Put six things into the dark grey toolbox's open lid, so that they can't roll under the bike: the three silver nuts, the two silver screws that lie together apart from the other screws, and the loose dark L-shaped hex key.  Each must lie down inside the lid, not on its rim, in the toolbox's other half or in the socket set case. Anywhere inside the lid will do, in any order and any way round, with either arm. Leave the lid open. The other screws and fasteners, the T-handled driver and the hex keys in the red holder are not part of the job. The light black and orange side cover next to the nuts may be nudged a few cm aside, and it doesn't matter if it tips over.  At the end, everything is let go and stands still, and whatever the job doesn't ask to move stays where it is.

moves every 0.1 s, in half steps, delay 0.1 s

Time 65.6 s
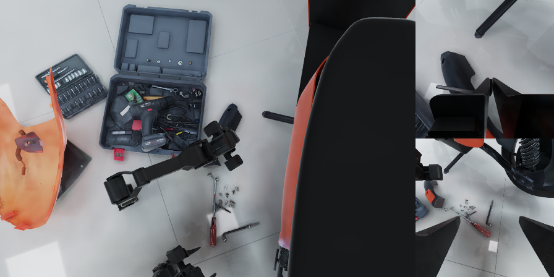C580 R503737197565564541553500415087 L525776304553576538558500418003

L456500624501472498498
L456500624501472498498
L454500623500472500498
L454498623500472500498
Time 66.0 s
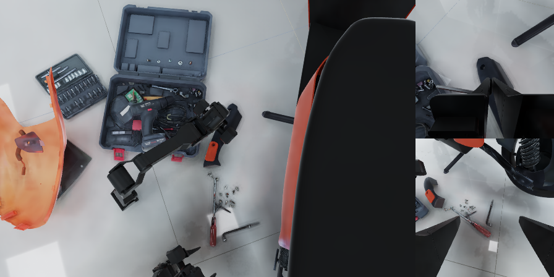C580 R503737197565564541553500415087 L516777329545576548573500431003

L451500621500470500498
L447500619500470500498
L439500617500468500498
L436500615500466500498
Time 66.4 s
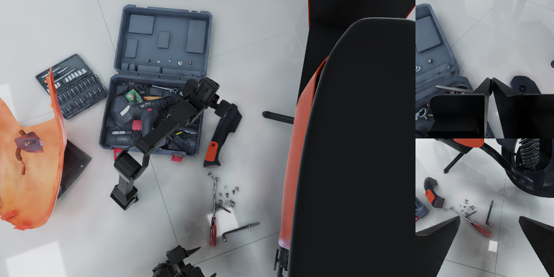C580 R503737197565564541553500415087 L506777353534576556585501448003

L429500612500470500498
L426498608501476498498
L417500600501478498498
L411500595502478501498
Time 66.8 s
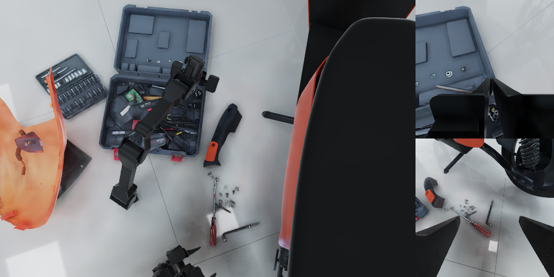C580 R503737197565564541553500415087 L491777374523575562594500465003

L402500585502478501498
L395500579502476501498
L394506576500474500498
L395508574501474498498
